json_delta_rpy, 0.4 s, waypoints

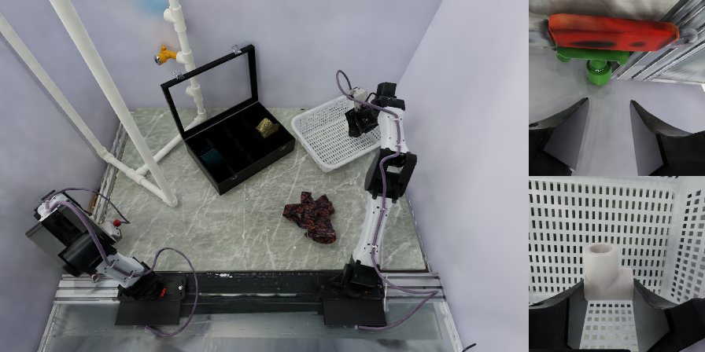R 557 -390 96, 50 28 -82, 54 -84 5, 47. L 83 557 59, -34 19 -92, -84 -49 21, 48. Camera -156 -20 969, 50 -2 -86, -1 -100 2

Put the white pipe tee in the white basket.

{"right": {"position": {"x": -2.9, "y": 6.8, "z": -25.9}, "rotation": {"roll": 1.0, "pitch": 2.9, "yaw": -0.5}, "grip": 0.03}, "left": {"position": {"x": -0.3, "y": 0.2, "z": 0.1}, "grip": 0.55}}
